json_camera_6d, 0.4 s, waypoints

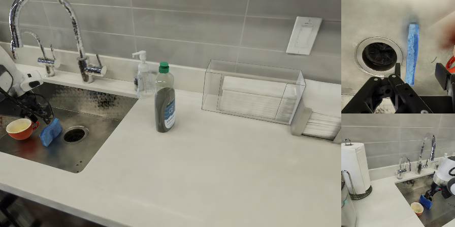R -509 28 882, 5 64 77, -98 -10 15, 55. Camera 494, -1 -80 -60
{"arm": {"position": [-0.509, 0.028, 0.882], "rotation": [-0.171, 0.765, -0.621, -0.984, -0.100, 0.149], "gripper": 0.055}}

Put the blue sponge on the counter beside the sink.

{"arm": {"position": [-0.504, 0.056, 0.926], "rotation": [-0.168, 0.772, -0.613, -0.984, -0.099, 0.145], "gripper": 0.055}}
